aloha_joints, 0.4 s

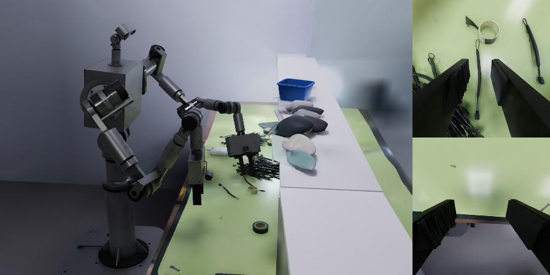R joints 131 -73 -54 -107 12 147 -8, 349 -441 133, 3 0 -100, 2 -100 0, 72. L joints 16 108 -67 -42 -31 68 12, 523 -49 55, 21 -47 -86, -91 -42 1, 31. Camera 509 -1779 844, -9 93 -34, 100 10 0
[0.274, 1.886, -1.178, -0.733, -0.543, 1.194, 0.201, 0.43, 2.289, -1.281, -0.951, -1.869, 0.208, 2.566, -0.136, 1.00]

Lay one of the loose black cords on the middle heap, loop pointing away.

[0.268, 1.884, -1.119, -0.665, -0.585, 1.132, 0.210, 0.42, 2.294, -1.277, -0.950, -1.862, 0.209, 2.564, -0.138, 1.00]
